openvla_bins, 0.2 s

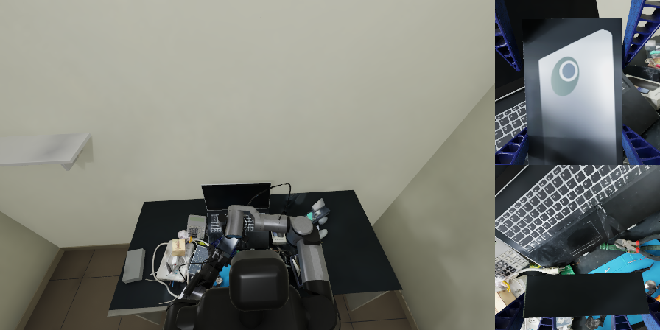R -75 356 1114, -7 41 91, 86 49 -16, 102. L -102 415 1141, 46 -59 66, 86 49 -16, 88. Camera 1313, -2 -68 -73

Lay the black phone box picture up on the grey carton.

129 126 122 128 128 128 254 128 128 128 128 128 128 182
